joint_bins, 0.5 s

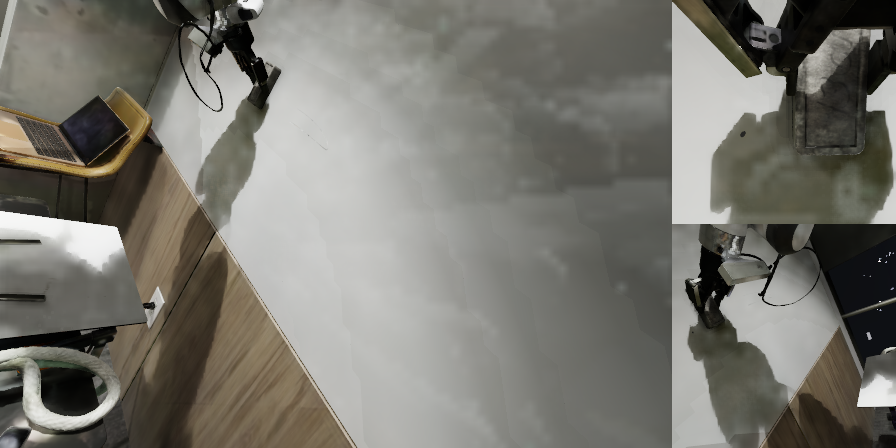R joints -5 1 33 -112 -68 153 80, 660 302 519, 86 -1 -50, -1 -100 0, 50. Camera 170 -483 513, 83 50 -24, 55 -63 55

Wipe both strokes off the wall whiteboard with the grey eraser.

119 109 112 107 130 142 98 26
